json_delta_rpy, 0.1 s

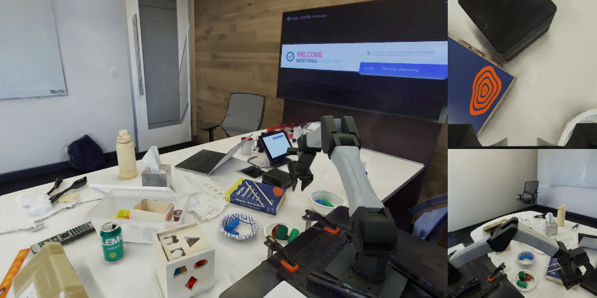R 402 -384 92, 35 -22 -91, -60 -80 -4, 38. Camera -100 571 642, 67 -65 -34, -69 -72 3

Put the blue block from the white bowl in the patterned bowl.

{"arm": {"position": {"x": -18.7, "y": -9.6, "z": -0.9}, "rotation": {"roll": 1.3, "pitch": 0.6, "yaw": -1.2}}}
